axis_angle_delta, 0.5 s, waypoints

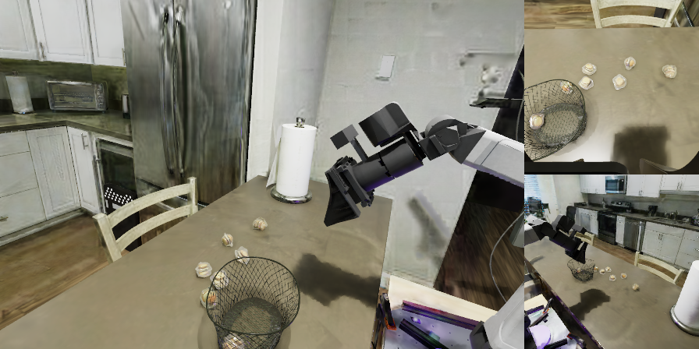R 347 7 229, 74 0 -67, 1 -100 0, 61. Camera 254 533 499, 43 -83 -35, -88 -48 7

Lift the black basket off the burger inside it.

position: 6.3 4.7 -6.8; rotation: 0.91 0.40 0.10 5.7; gripper: 4.9
